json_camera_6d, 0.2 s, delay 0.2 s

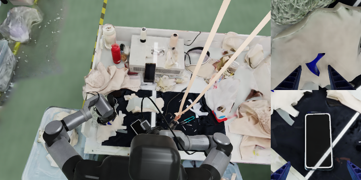R 68 262 1190, -31 1 95, 80 -53 26, 91. L -171 211 1300, -1 43 90, 85 -46 24, 47. Camera 1307, 1 -43 -90
{"right": {"position": [0.068, 0.262, 1.190], "rotation": [-0.507, -0.847, -0.160, 0.805, -0.531, 0.264], "gripper": 0.091}, "left": {"position": [-0.171, 0.211, 1.300], "rotation": [-0.520, -0.772, 0.365, 0.854, -0.464, 0.235], "gripper": 0.047}}

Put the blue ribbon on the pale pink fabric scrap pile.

{"right": {"position": [0.068, 0.262, 1.190], "rotation": [-0.507, -0.847, -0.159, 0.805, -0.531, 0.264], "gripper": 0.092}, "left": {"position": [-0.171, 0.190, 1.257], "rotation": [-0.521, -0.772, 0.364, 0.853, -0.465, 0.235], "gripper": 0.048}}
